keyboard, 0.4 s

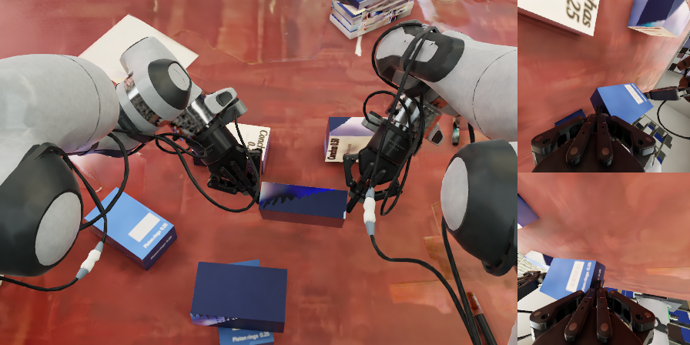R 173 836 513, -51 68 -53, 85 29 -44, 0. L -2 842 538, 59 69 -41, 79 -60 13, 0. Camera 953, 0 82 58, 100 0 0

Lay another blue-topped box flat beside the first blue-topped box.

R> a57 r10 w17 i14 e5 l4 L> a53 r7 w28 i14 e5 l2 x1
